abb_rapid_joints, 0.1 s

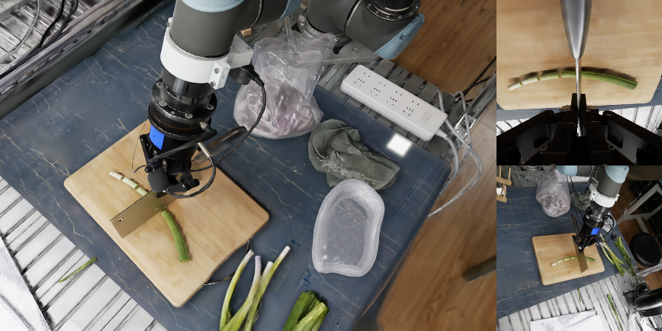R joints -6 -85 108 -131 -93 -174, 613 25 102, 34 -7 -94, 19 98 0, 3. Camera 793 317 754, -41 -27 -87, -60 80 4
MoveAbsJ [-6.2,-85.2,107.8,-131.1,-92.5,-173.5], vmax, fine, tool0;
g_MoveTo 3.3;

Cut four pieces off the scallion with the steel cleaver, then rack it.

MoveAbsJ [-6.1,-86.1,106.7,-129.2,-92.6,-173.4], vmax, fine, tool0;
g_MoveTo 0.2;
